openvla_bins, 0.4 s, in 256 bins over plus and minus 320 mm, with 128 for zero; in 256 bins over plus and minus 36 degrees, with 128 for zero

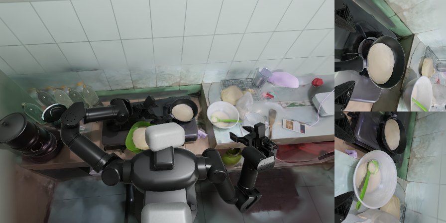R 430 111 1093, -32 -34 89, 92 -33 20, 92. L -35 0 1223, 66 -2 75, 50 76 -42, 92. Camera 1395, 0 -51 -86

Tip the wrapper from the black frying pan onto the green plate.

128 128 128 128 128 128 255 132 135 133 121 123 127 255
